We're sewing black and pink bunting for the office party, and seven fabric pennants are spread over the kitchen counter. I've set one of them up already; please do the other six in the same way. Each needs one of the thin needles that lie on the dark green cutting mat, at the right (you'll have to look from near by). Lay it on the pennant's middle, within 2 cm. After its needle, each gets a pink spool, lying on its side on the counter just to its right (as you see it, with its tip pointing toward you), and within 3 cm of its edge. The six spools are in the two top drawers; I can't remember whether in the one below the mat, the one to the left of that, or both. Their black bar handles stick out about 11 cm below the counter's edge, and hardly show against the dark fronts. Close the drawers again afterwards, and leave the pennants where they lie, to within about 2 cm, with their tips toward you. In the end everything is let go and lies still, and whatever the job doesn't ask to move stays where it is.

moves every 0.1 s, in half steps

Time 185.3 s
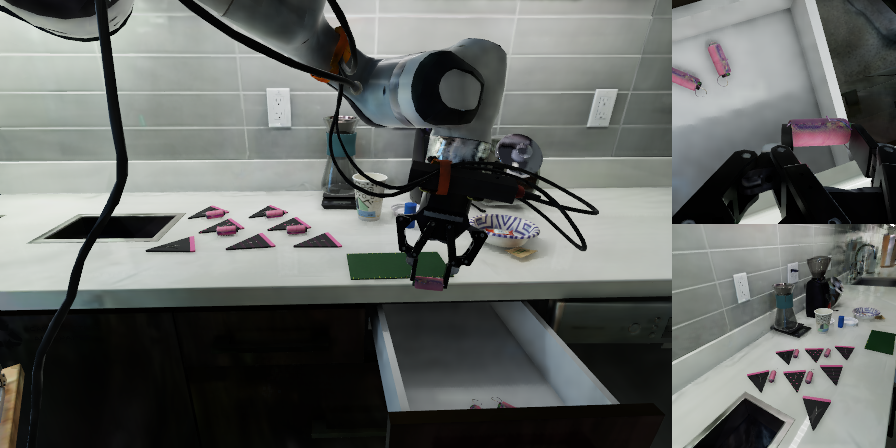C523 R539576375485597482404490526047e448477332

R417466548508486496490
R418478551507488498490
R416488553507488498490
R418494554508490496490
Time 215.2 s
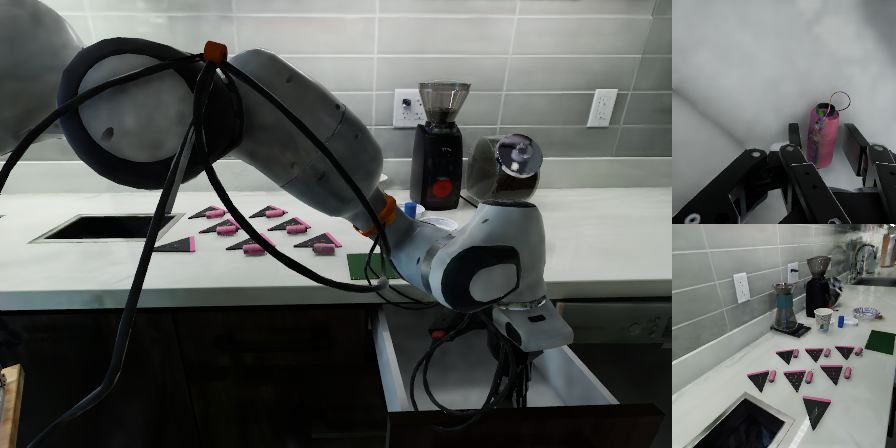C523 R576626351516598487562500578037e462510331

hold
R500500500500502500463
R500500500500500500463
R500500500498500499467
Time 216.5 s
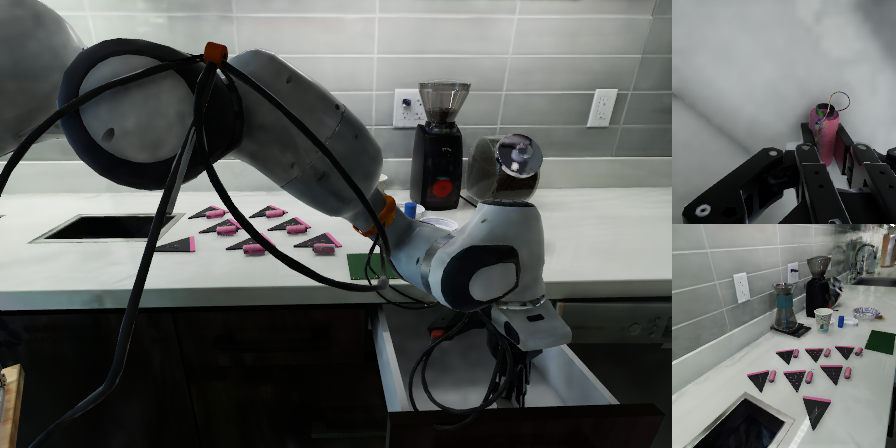C523 R576626352516598487563500578019e462510331

R494466501
R487418508
R476374512
R451346516
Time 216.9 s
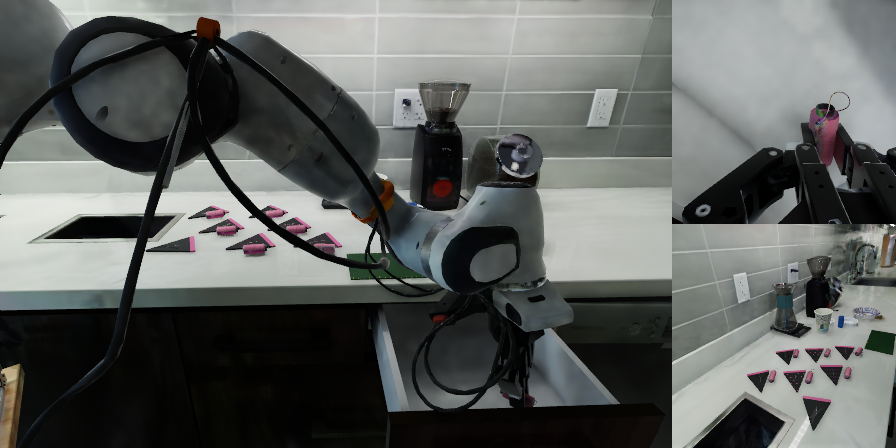C523 R577617355519597488562498579019e460505332

R424336519498498506490
R422380507498500509490
R410406503498498509490
R407426501498494506490
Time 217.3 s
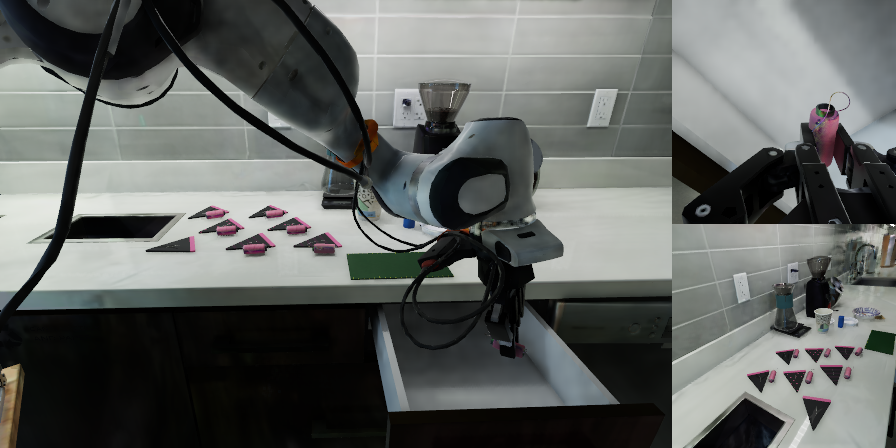C523 R572600360519598488560498580019e455491334

R400436504496492505490
R397434511498492503490
R398432514500492503490
R398430514502492501490
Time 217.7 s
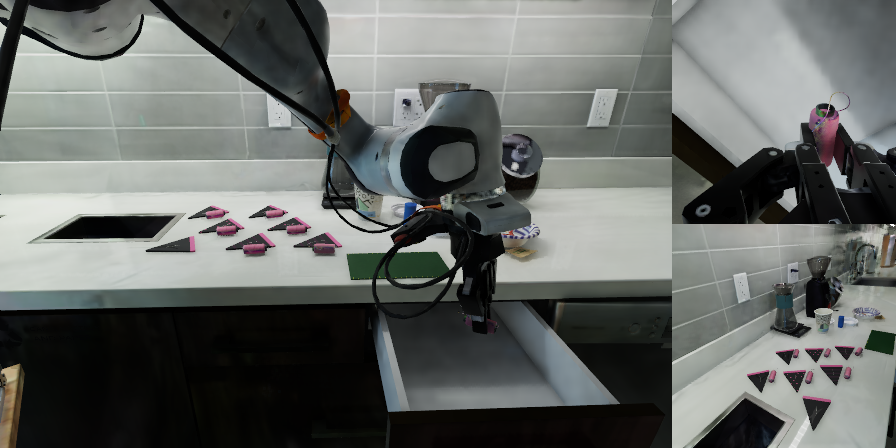C523 R560590365517598488556500583019e447478335

R401430514502492501490
R402430512502490501490
R402432512502490501490
R402434512502492501490
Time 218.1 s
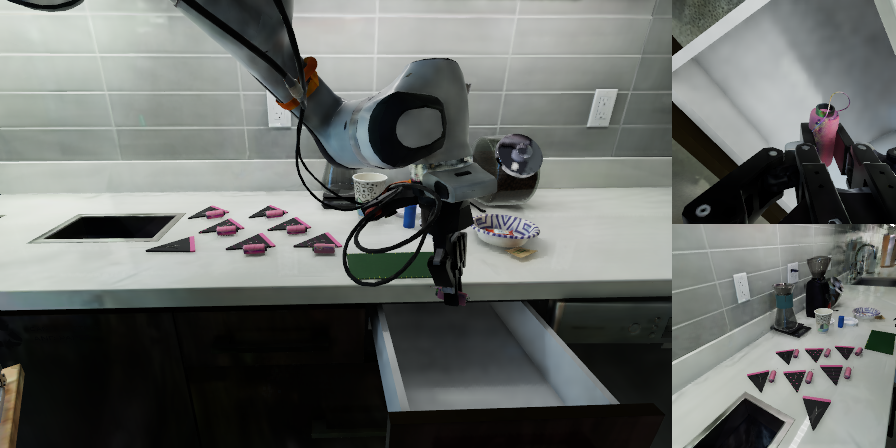C523 R551582370518598489552501586019e440469334

R399440512503492500490
R395446514501492498490
R391456514502490501490
R388464514502490501490
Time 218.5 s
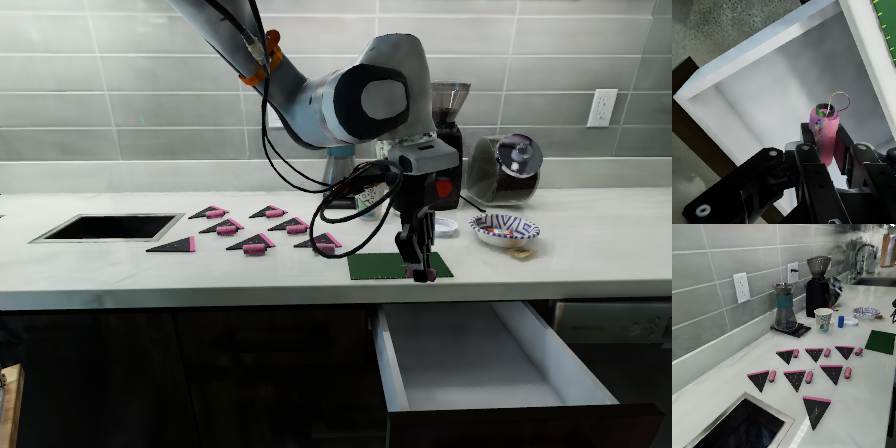C523 R537575376518598489547501589019e430460332

R386476513503490500490
R387484511503492500490
R386490513503492500490
R386492513503492500490
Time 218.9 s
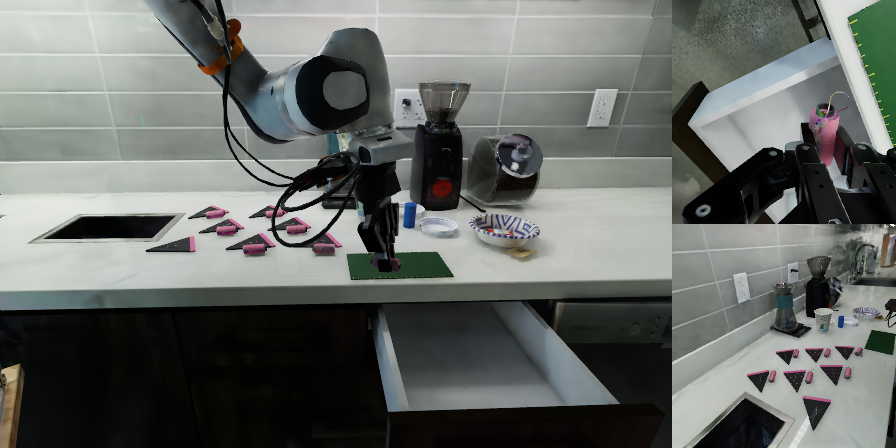C523 R523573381519598489542502591019e423454329

R388492514504490501490
R388492514504490501490
R389492515504490501490
R388492517506490499490
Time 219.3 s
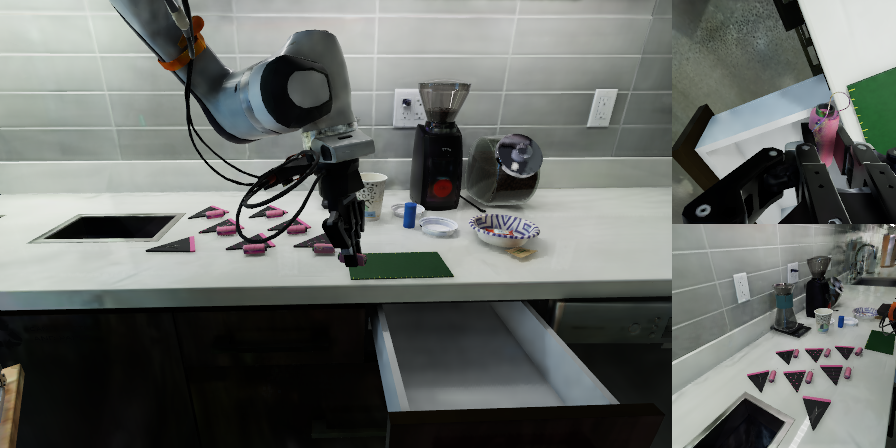C523 R510573385519598490537502593019e417450327

R387492518506490499490
R387492518504490501490
R388492517504490501490
R390492518504490501490
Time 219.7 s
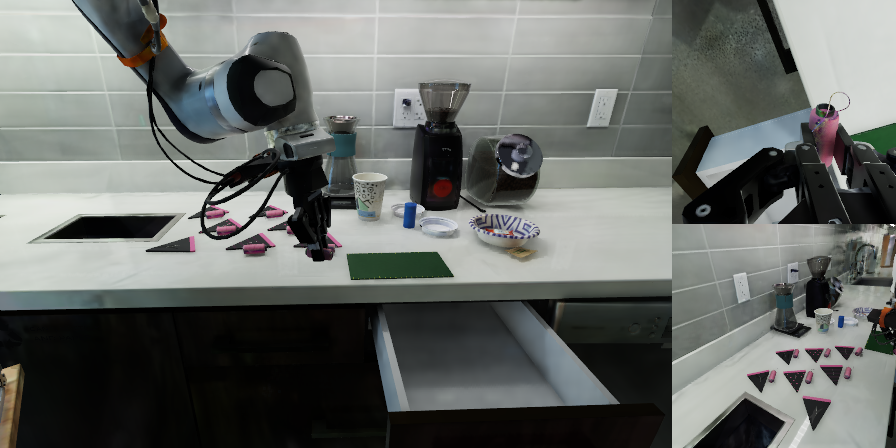C523 R495574390520598491532502595019e412447324

R391492516504490501490
R391494516504490501490
R394494516504490501490
R394494516504490501490
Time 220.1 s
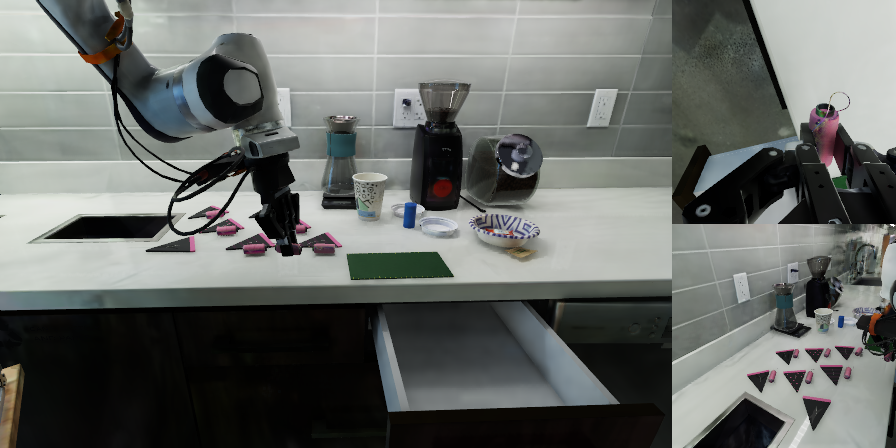C523 R481574395520598492526502596019e407445322

R394494516504490501490
R397494516504490501490
R397494516506490499490
R397494516506490499490
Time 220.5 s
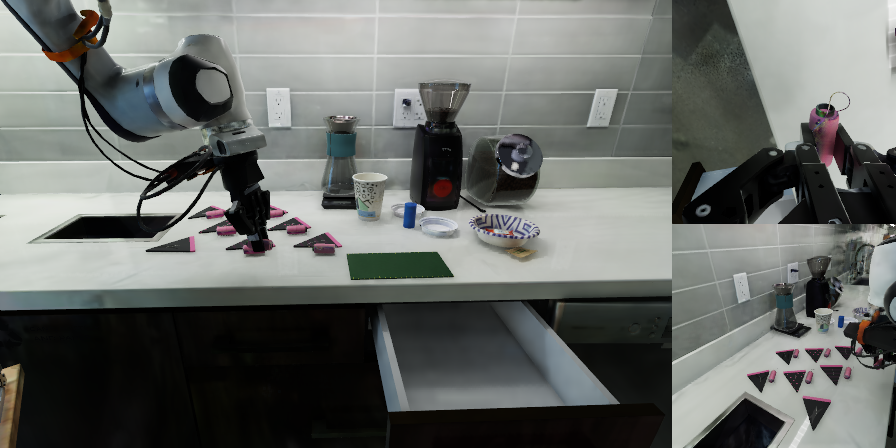C523 R467574401520598494521502598019e404444320

R397494516504490501490
R398494514504490501490
R399494515503492500490
R401494514503492500490
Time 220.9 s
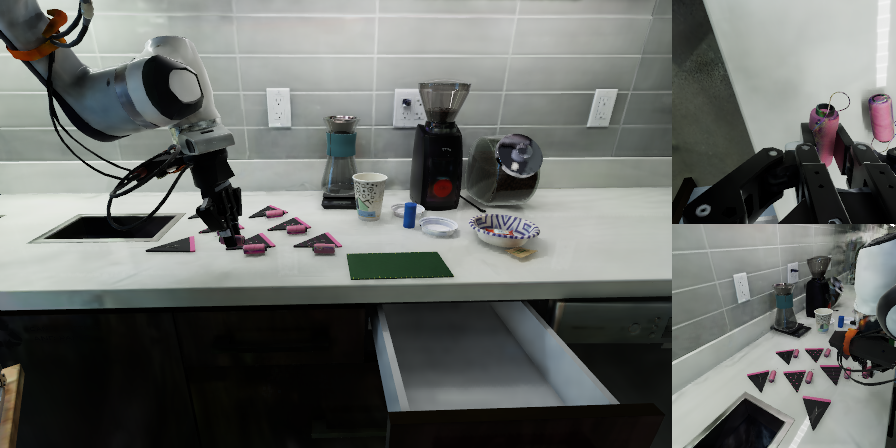C523 R453574406521598496515501599019e400443319

R401494514502490501490
R402494512502490501490
R404494512502490501490
R406494510500492500490
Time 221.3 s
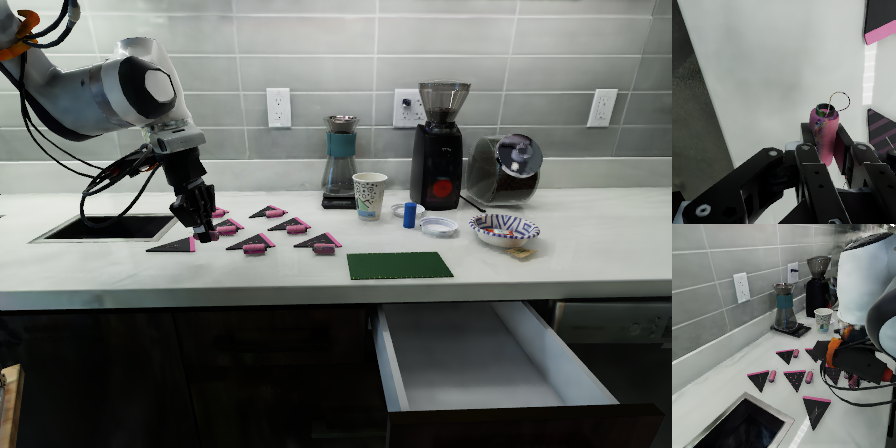C523 R438575411521598498509500600019e398443320

R406496510500492500490
R407496508500492500490
R434496499
R444506496498496499490
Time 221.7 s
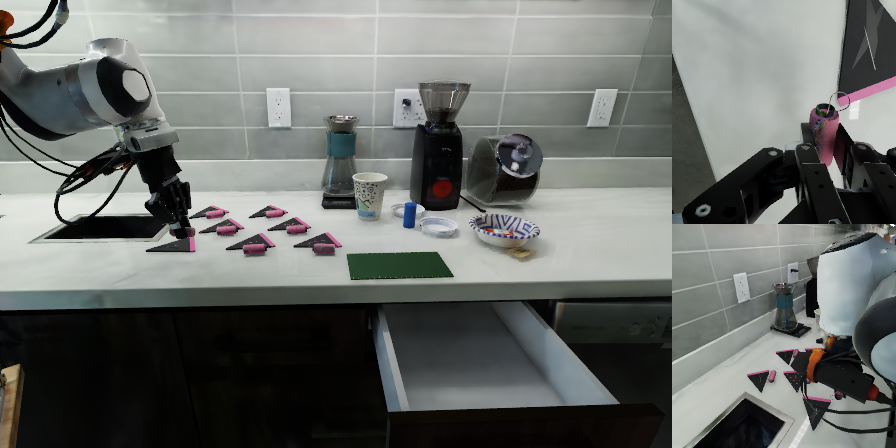C523 R426575416521598500505499600019e395443320

R450512493497496500490
R452518494497496500490
R462516494
R476524492
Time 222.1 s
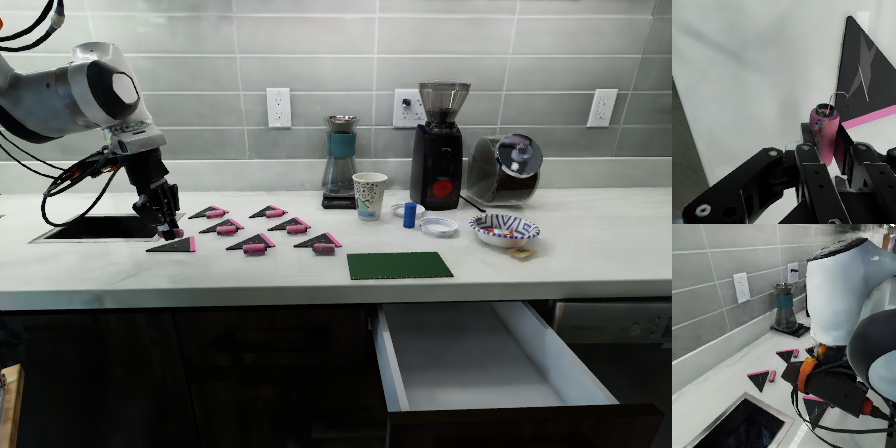C523 R419576417521598500503500600019e395443321

R486528492
R492530491
R491530496
R491528496
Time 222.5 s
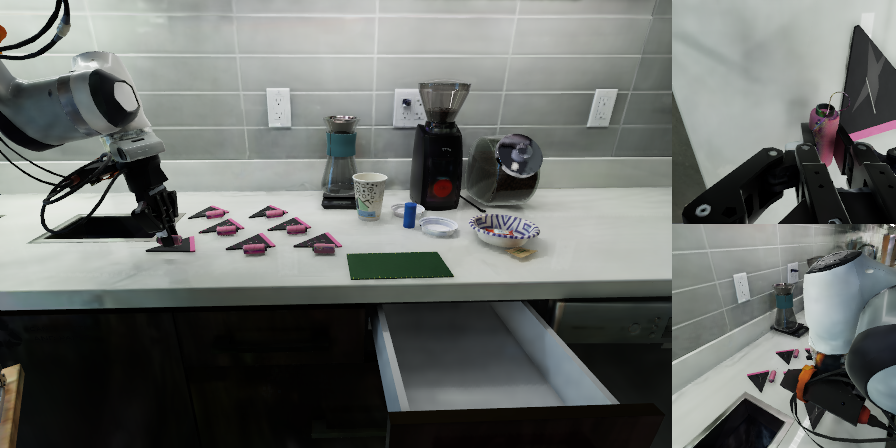C523 R419580416521598499503501600019e395444324

R492526497
R492524497
R492522497502498501490
R492516497
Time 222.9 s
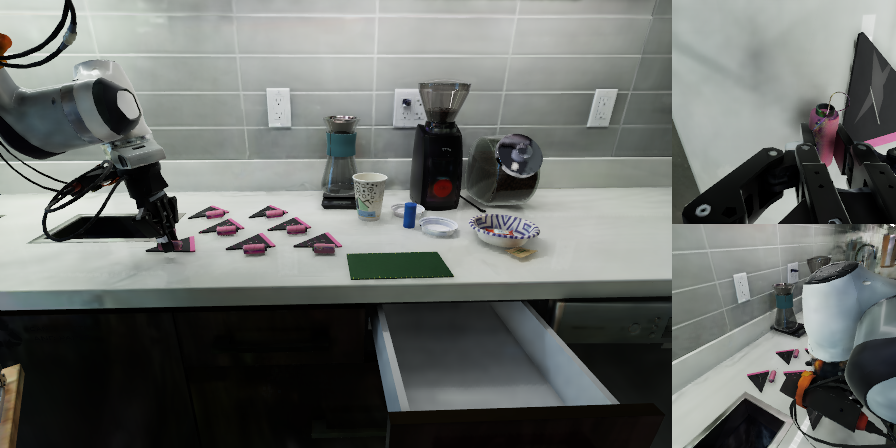C523 R418583416521598499502501600019e395445326

R494512495
R494506495
R495504496
R495502496
R495502496
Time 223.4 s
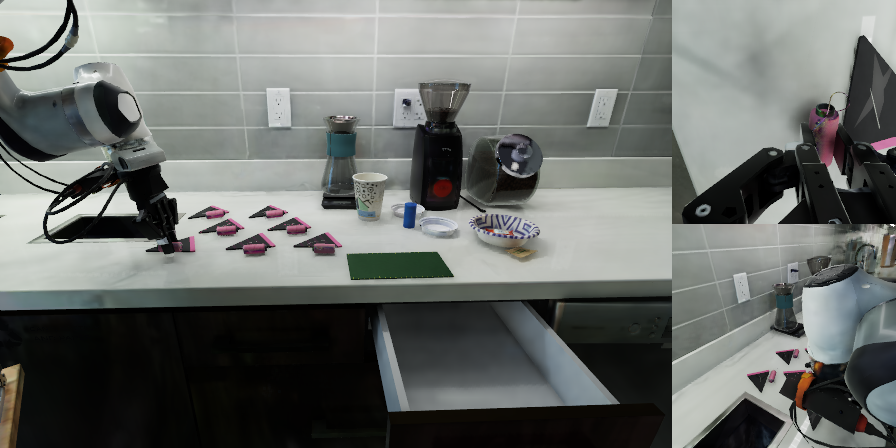C523 R418584417521598499502501600019e395445327

R495504494
R495504494
R496502495
R498500496
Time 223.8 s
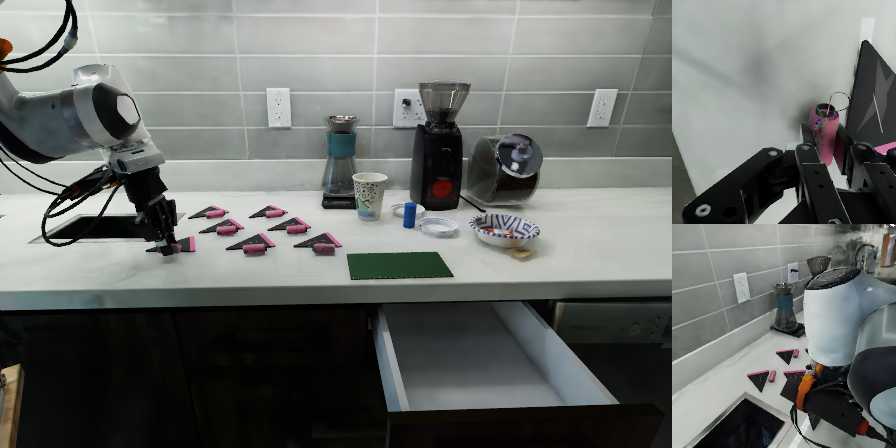C523 R417584416520598499502500600019e395445327

hold
hold
R501496498
R501496498
R501496498
R501496498
R501496498
R501496498
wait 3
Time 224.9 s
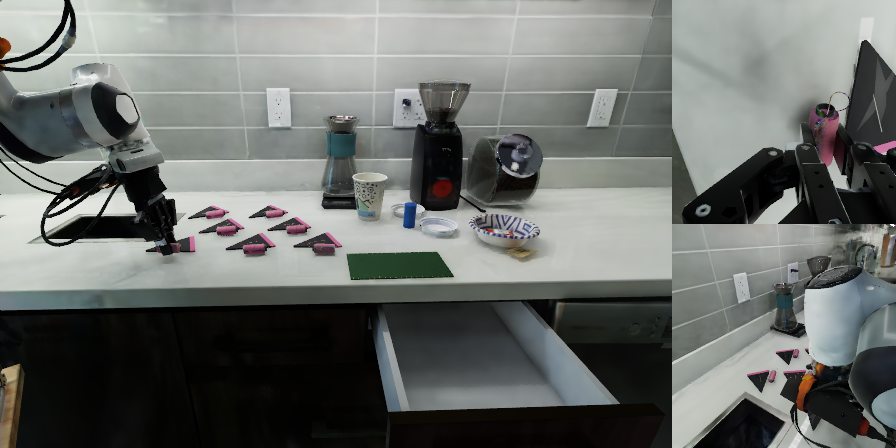C523 R417584416520598500502500600019e395445326

R501510498
R501518498
R500518500500500500514
R500516503500500500509
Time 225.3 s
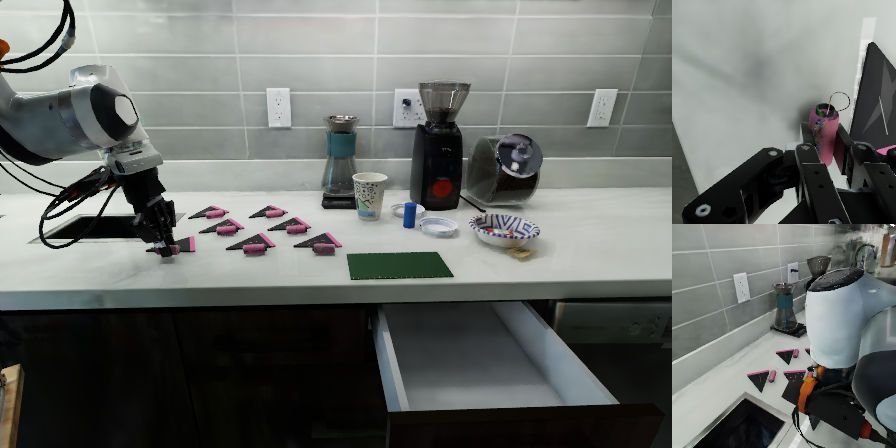C523 R417585415521598499502500600023e395445326

R501514506500500500509
R502512507
R501512508
R501512508
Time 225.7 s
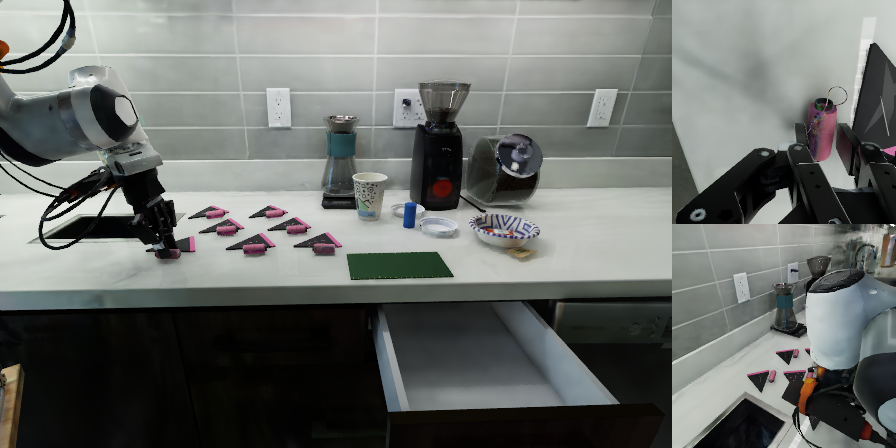C523 R417585415521598500501500600028e395445326

R502510507
R502508507
R504504508
R504502508
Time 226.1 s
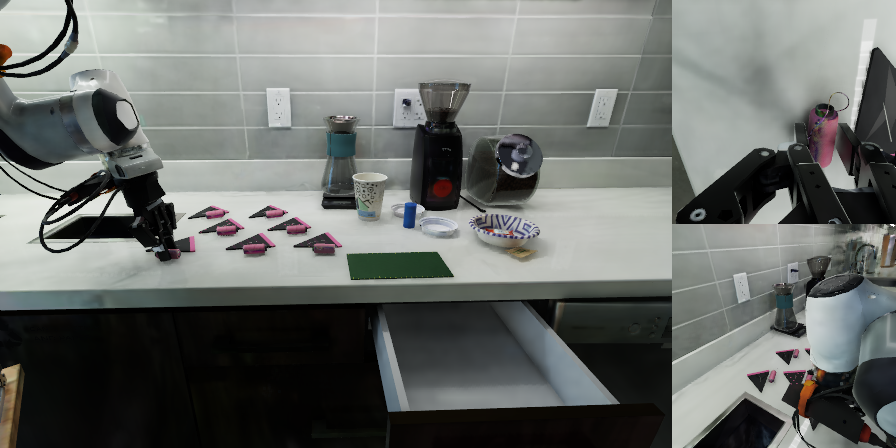C523 R417586415521598499501500600028e396445327

R505498506
R504476505
R503454502
R530436480500494500500
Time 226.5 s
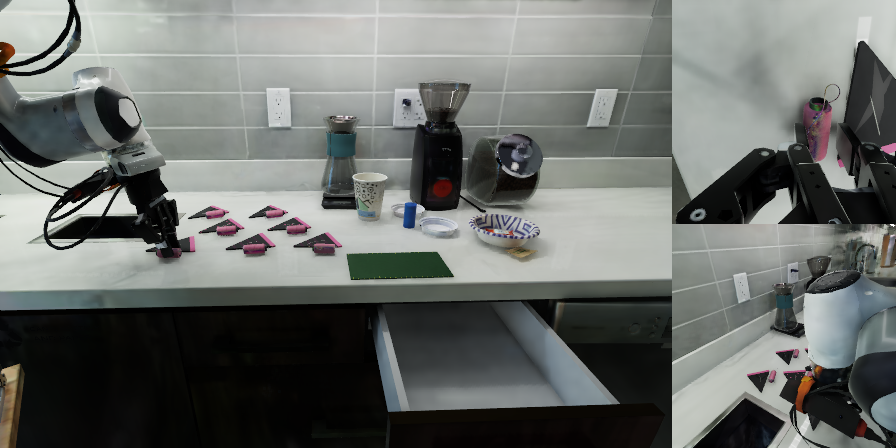C523 R418585417521598501502499600028e396445327

R554424453498488499500
R571436433497480500500
R576456417497476500500
R570476412498474503500
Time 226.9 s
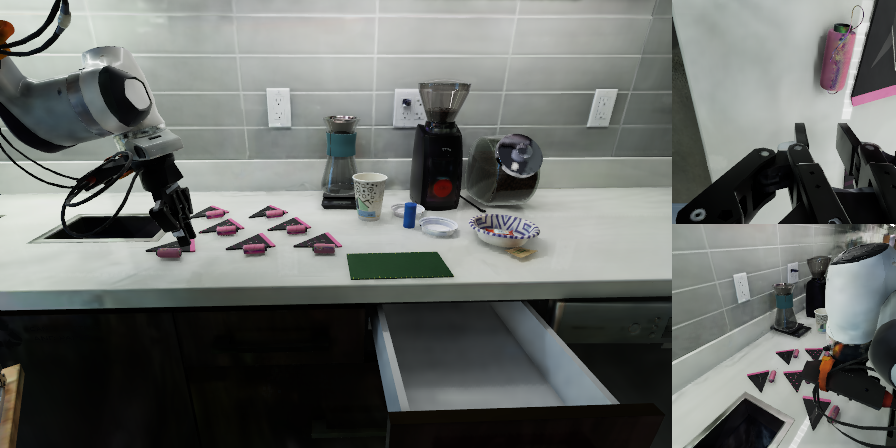C523 R430577412523597502494499600028e396443319

R565486416499472502500
R561492421500472503500
R560492425502470501500
R563490425502470501500
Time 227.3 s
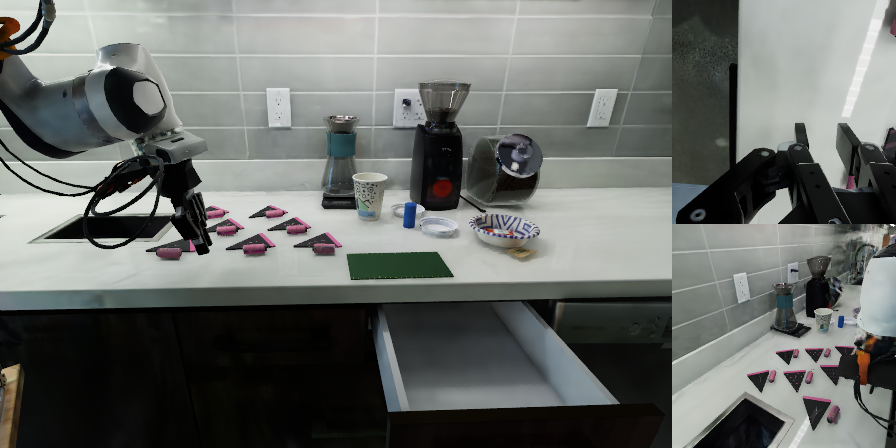C523 R442577403522597504483499599028e398441313

R565490426502470501500
R565488429502470501500
R564490430503470500500
R562490429503470500500
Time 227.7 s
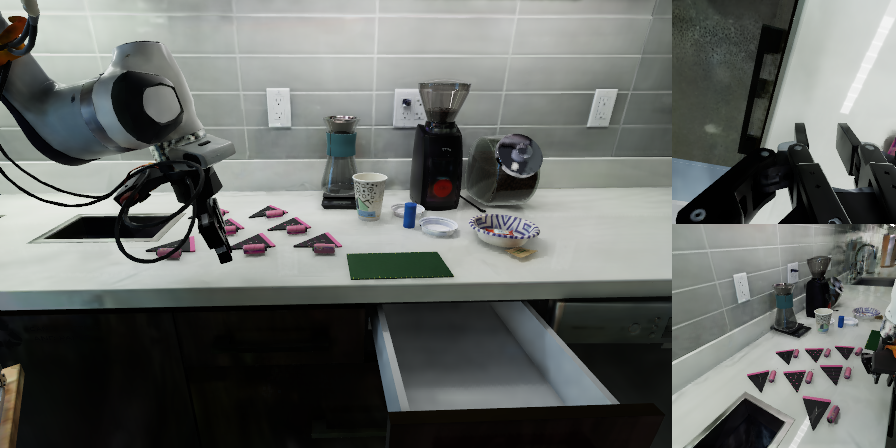C523 R455577395522597507471499596028e399441309

R558492431502470501500
R560492432502470501500
R560492435503470502500
R559492437503470502500
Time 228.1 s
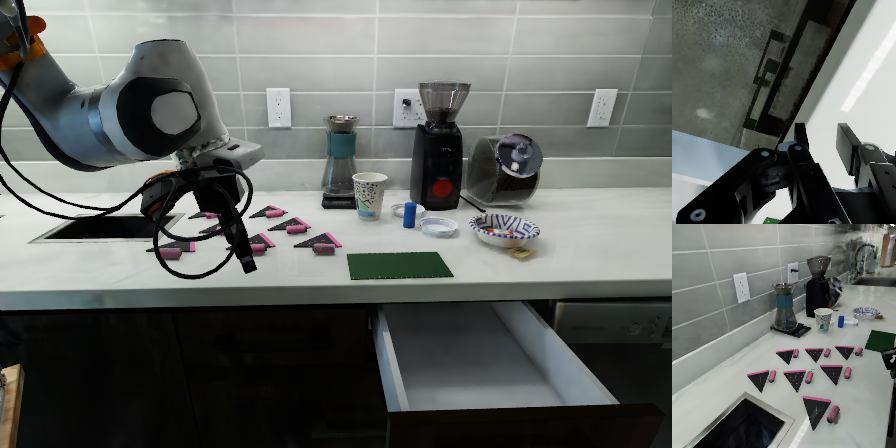C523 R467577386522597510459500591028e401441307

R560494440503470502500
R561496441504470501500
R559500444504472501500
R562506446504472501500
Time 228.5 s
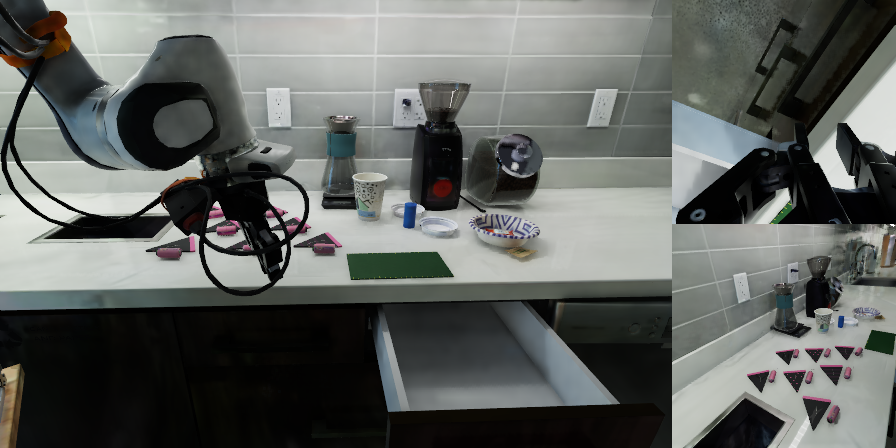C523 R479576378520597514448499585028e403441305

R565510449502472501500
R568514451502470501500
R575514456501470498500
R581514461501470498500
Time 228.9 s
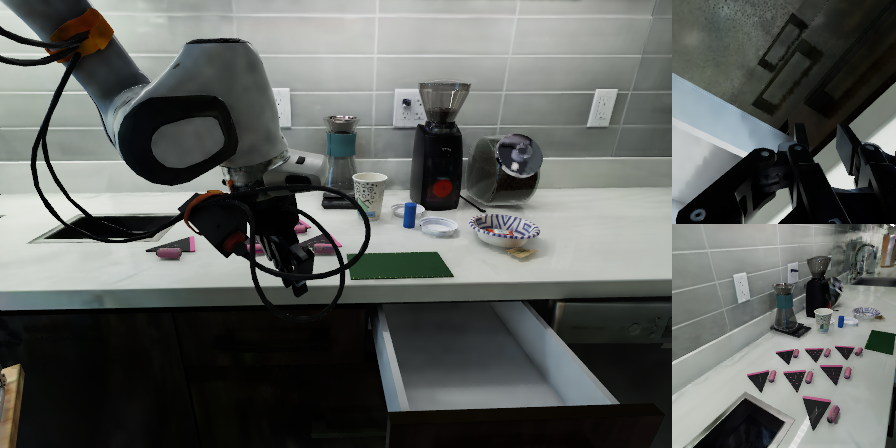C523 R488577370518597517439497579028e405441306

R583514462501470498500
R584516460501470498500
R585516459500470500500
R581516461500470500500
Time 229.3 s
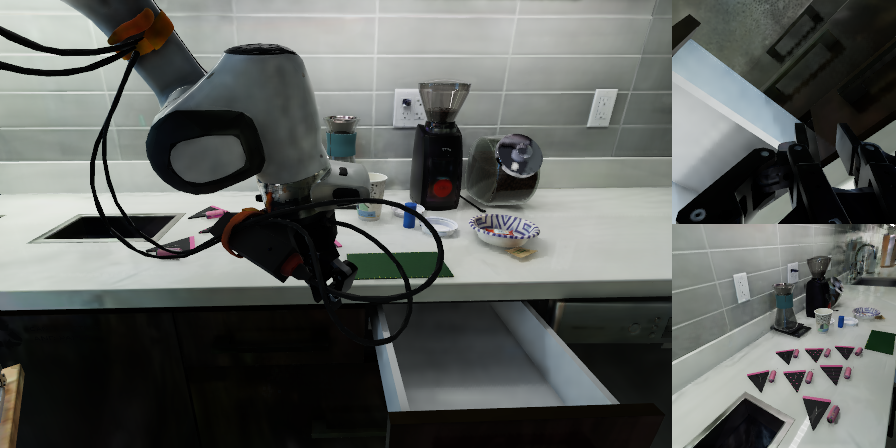C523 R502579362518596520428498570028e411444312

R582514463502470501500
R579514467502470501500
R579514471503470502500
R580514472503470502500
